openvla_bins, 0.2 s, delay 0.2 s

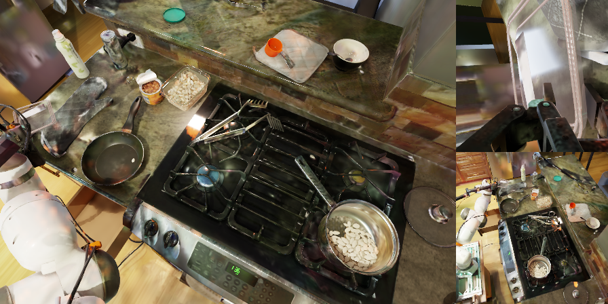R -706 -74 873, -16 -53 83, 16 82 55, 29. Camera 987, 3 -47 -88

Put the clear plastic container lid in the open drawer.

129 128 128 128 128 128 74
